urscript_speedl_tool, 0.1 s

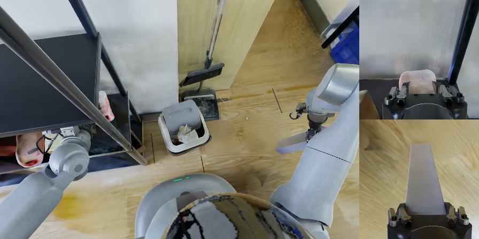R 656 935 263, 36 89 -28, 54 4 84, 67. L -348 707 336, -14 53 83, 99 -1 17, 45. Camera 1252, 0 93 36, 100 0 0

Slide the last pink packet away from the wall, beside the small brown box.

speedl(in_tool([0.028, -0.024, -0.135, -0.02, 0.47, -0.17]), a=5) # right
rq_move(184) # right
speedl(in_tool([0.047, 0.001, 0.114, -0.04, -0.10, 0.03]), a=5) # left
rq_move(137) # left
